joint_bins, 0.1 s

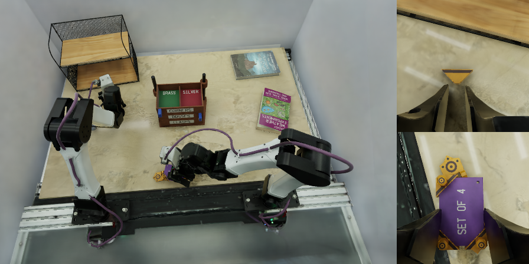R joints 69 84 32 14 -5 -5, 118 31 52, 20 74 -64, 97 -26 0, 60. L joints -8 120 53 39 -29 -14, 490 310 19, 82 37 -43, 41 -91 0, 24. Camera -166 -35 902, 47 -3 -88, -8 -100 -1

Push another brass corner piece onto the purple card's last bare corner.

128 128 128 128 128 128 54 128 129 129 127 129 128 69
